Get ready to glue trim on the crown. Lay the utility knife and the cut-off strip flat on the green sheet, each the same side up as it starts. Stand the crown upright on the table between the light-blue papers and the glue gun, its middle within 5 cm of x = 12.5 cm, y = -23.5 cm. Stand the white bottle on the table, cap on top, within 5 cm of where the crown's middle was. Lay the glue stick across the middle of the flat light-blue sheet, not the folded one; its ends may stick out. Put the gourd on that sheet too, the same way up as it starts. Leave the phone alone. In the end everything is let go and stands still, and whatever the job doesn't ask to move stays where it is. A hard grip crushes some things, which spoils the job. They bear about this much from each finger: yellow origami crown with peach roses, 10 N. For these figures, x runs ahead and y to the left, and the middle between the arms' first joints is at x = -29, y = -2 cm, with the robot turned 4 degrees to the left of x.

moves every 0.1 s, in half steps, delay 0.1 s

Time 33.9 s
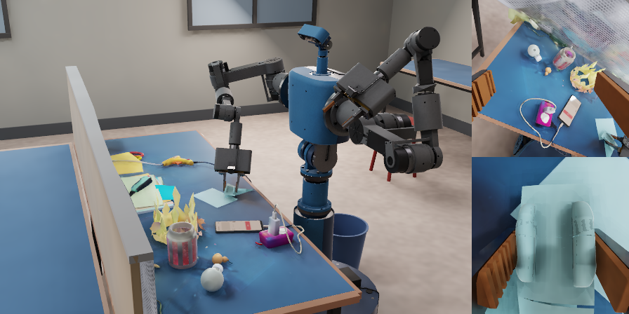C521 R497703703491586451401496510039 L567602587425560472441459570068

R498484499
hold
hold
hold
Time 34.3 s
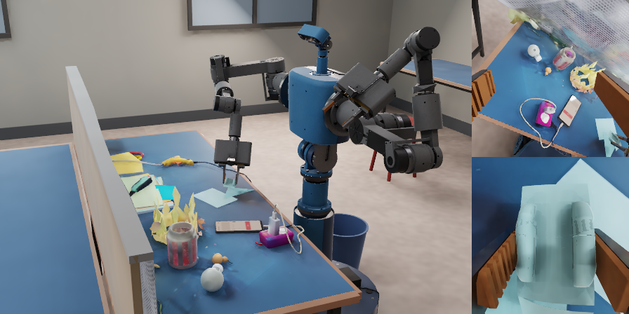C521 R497698703491586450401495510039 L567602587425560472441459570068

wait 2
R490500498500502500500
R460500494498510499500
R421498490496518501500
R384496492496526501500
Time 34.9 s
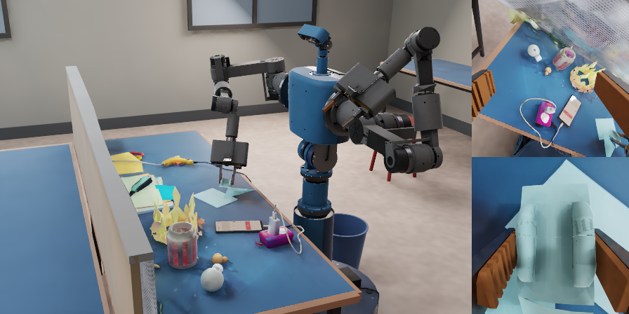C521 R491698702488586450401496515039 L567602587425560472441459570068

R350492496493532502500
R327486507490536503500
R308480524490540505500
R297474543489544507500
